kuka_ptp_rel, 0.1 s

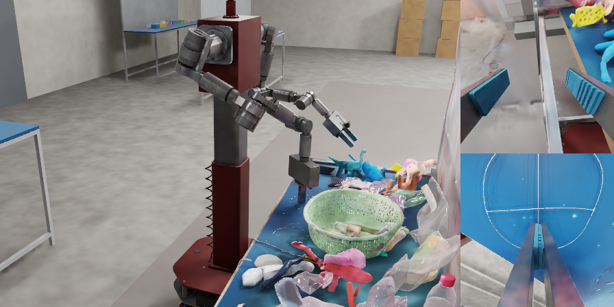R joints 157 -83 -23 62 80 -58 -166, 364 -205 19, -1 0 -100, 75 -66 -1, 1. L joints -77 -88 106 -102 20 44 -22, 457 379 89, 74 2 -68, -2 -100 -5, 74. Torso joints 305. Base. Camera 778 -1920 847, -36 87 -34, 92 38 0

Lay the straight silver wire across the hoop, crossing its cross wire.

R: PTP_REL {A1 1.11, A2 -0.30, A3 -2.11, A4 -0.01, A5 1.93, A6 1.26, A7 0.00}
R: GRIP(0.0)
